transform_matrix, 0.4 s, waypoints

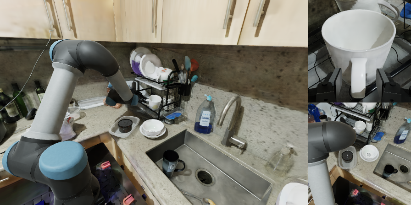R 611 356 153, 76 -37 -53, -56 -79 -25, 40. Camera 3 -397 579, 63 66 -42, 73 -68 3
matrix: 0.329 -0.562 0.759 0.611 -0.486 -0.790 -0.374 0.356 0.810 -0.246 -0.533 0.153; gripper: 0.040

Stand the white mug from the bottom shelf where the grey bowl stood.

matrix: 0.330 -0.563 0.758 0.621 -0.486 -0.790 -0.375 0.351 0.809 -0.245 -0.534 0.144
